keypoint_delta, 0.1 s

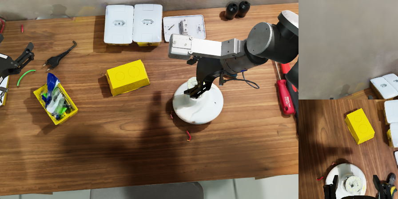R 101 799 288, -45 89 7, 13 -1 99, 69. L -312 740 346, 32 25 91, 95 -3 -32, 70. Camera 952, 0 96 28, 100 0 0

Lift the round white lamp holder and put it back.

R551502478483496513509497517
